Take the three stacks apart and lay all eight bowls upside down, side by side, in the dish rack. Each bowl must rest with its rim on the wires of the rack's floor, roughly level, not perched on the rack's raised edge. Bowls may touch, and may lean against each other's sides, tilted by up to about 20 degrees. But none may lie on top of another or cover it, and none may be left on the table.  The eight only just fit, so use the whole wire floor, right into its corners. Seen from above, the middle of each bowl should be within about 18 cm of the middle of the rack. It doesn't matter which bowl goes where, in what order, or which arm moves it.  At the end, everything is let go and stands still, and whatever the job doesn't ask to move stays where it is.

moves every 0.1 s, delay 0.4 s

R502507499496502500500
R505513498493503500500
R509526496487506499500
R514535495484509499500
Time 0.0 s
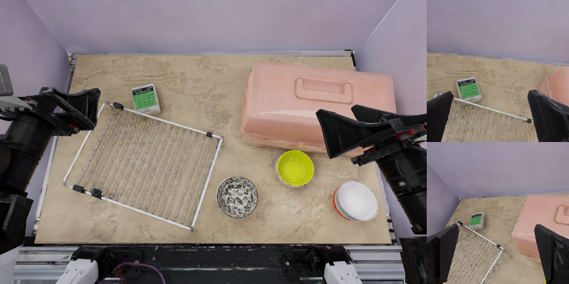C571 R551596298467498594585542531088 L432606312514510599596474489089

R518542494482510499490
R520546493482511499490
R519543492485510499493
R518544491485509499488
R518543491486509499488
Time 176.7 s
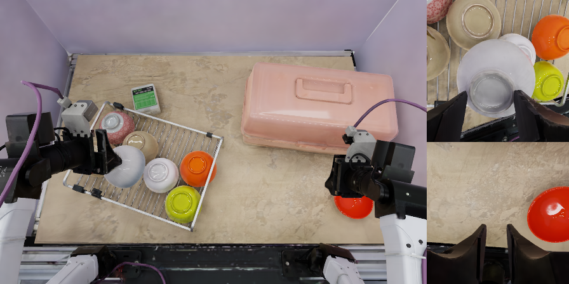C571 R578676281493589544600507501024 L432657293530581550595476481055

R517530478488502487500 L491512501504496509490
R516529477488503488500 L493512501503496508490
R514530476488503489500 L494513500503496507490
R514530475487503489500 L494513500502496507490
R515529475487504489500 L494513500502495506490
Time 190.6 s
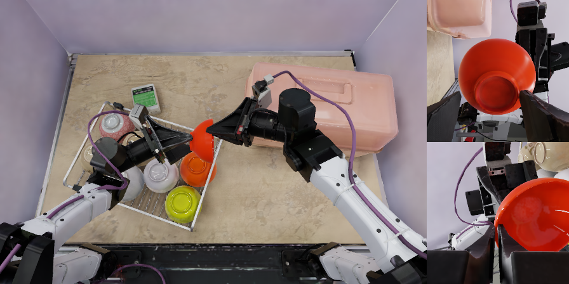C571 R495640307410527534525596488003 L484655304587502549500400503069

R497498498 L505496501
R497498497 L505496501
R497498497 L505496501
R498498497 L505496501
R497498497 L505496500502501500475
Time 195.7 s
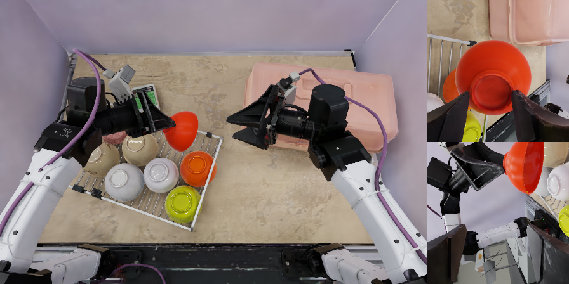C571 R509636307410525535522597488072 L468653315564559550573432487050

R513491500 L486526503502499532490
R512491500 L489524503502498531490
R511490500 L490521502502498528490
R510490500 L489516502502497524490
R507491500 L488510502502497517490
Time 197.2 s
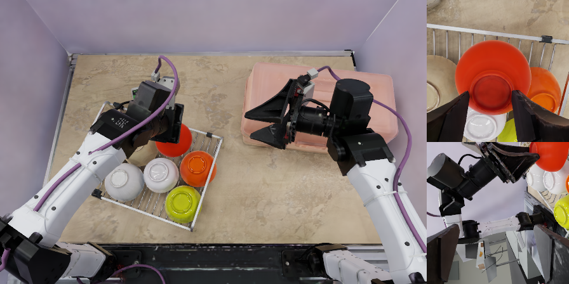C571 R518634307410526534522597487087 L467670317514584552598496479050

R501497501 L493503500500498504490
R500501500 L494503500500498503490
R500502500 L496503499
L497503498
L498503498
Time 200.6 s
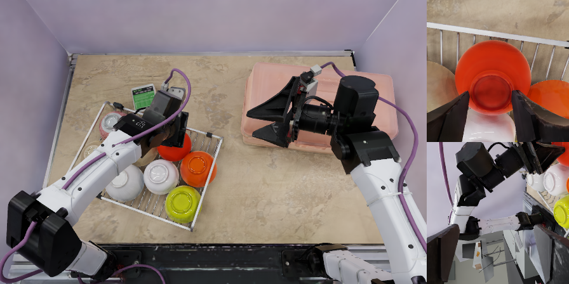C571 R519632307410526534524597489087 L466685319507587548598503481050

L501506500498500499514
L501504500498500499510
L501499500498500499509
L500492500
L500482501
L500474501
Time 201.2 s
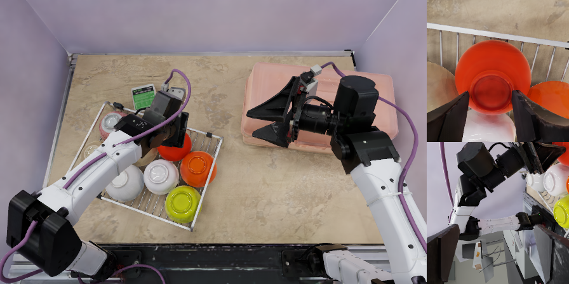C571 R519632307410526534524597489087 L466686319507588548598502481055

L499460502
L497451503
L484445498501500499507
L470443493500500499507
L452445488499500500515
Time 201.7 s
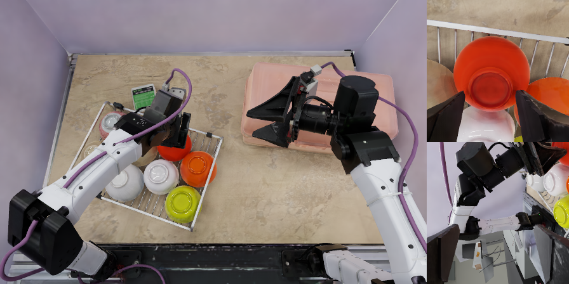C571 R519632307410526534524597489087 L466684318507588546598502481060

L443443485500500500510
L445449484502502499517
L451457484502503500511
L460466485501505500508
L475475489500505500500
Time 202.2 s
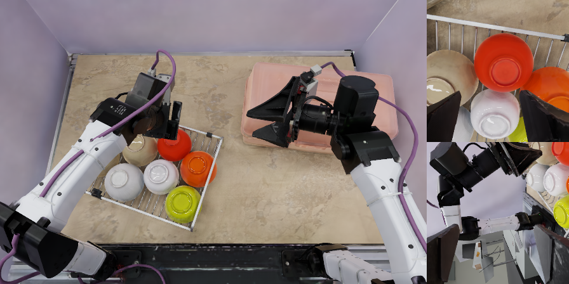C571 R519632307410526534524597489087 L458670319507589546599501483072

L479477491501505499500
L482477492502504499500
L480475492503504499500
L481474493504503499500
L486475494505503499500
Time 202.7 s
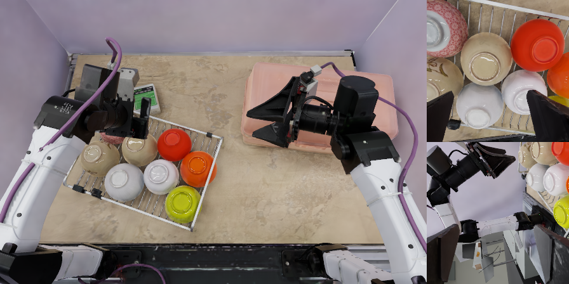C571 R519632307410526534524597489087 L441660315506589545599502485086

L489477495505503499500
L490478496504503499500
L489479496504503499500
L489479496504502499500
L489479496504502499500
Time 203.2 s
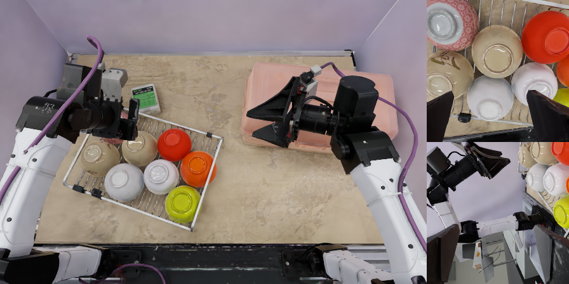C571 R519632307410526534524597489087 L435658313506590544599501484086

L492479496504502498500
L494479497505502498500
L497479498505502499500
L499480498505502499500
L499480498505502499500
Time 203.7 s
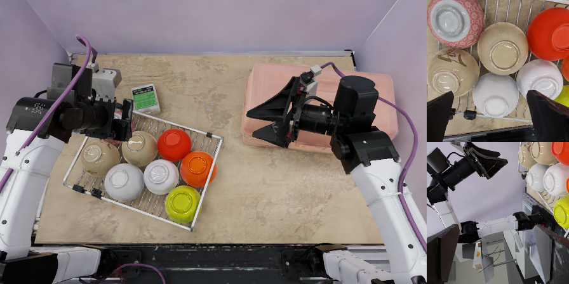C571 R519632307410526534524597489087 L432658312506590543599501483086

L499481498505502499500
L499483498504502499500
L499489498
L499496499
L499503500
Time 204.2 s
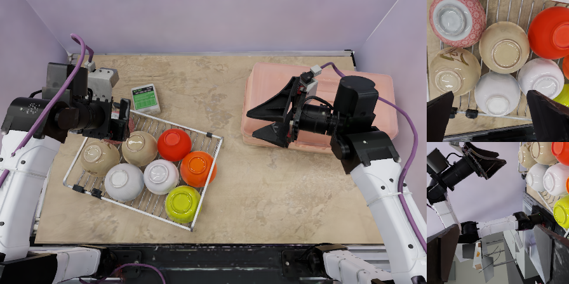C571 R519632307410526534524597489087 L431656312507589544598501482086

L500504500
L500503501
L500503502
L500503502
L500503502
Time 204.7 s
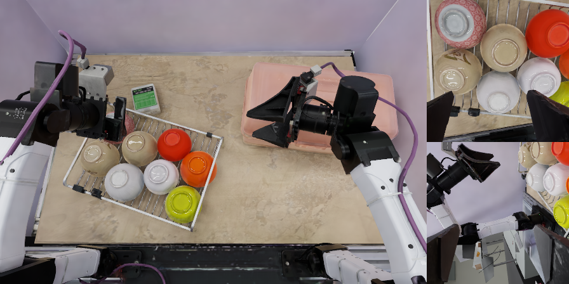C571 R519632307410526534524597489087 L431651311509588547598501481086

L500503502
L500503502
L500502501
hold
hold
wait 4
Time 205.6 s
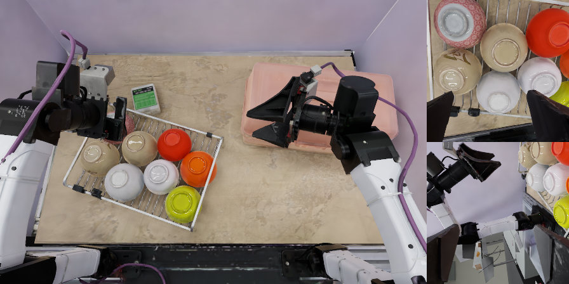C571 R519632307410526534524597489087 L431652312509588546598501481086

hold
hold
hold
hold
hold
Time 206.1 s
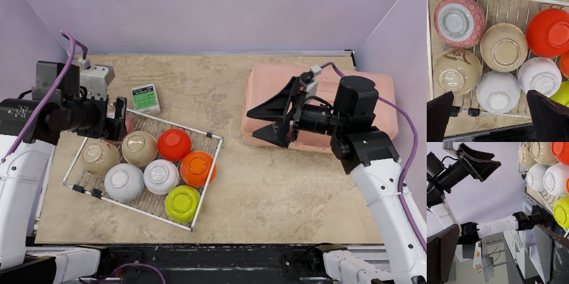C571 R519632307410526534524597489087 L431652312509588546598501481086

hold
hold
hold
hold
hold
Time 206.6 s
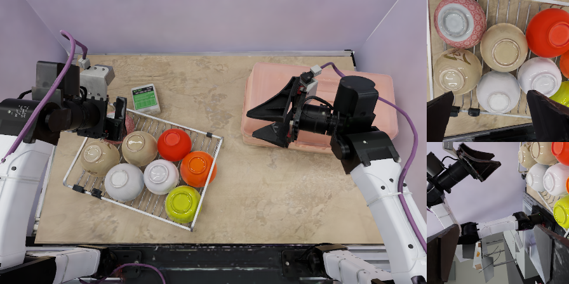C571 R519632307410526534524597489087 L431652312509588546598501481086

done
